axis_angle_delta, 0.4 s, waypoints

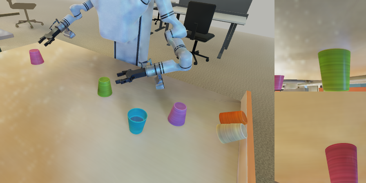R 246 -414 116, 88 -8 -47, 9 100 -1, 63. L 290 222 102, 48 -82 -33, 86 50 0, 63. Camera 852 616 513, -73 -37 -58, -50 86 8

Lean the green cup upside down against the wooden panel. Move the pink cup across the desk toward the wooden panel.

right position: 6.4 -0.3 -3.8; rotation: 0.53 -0.70 0.48 0.4; gripper: 6.4
left position: 3.1 -6.2 -2.8; rotation: -0.67 -0.05 -0.74 0.4; gripper: 6.4
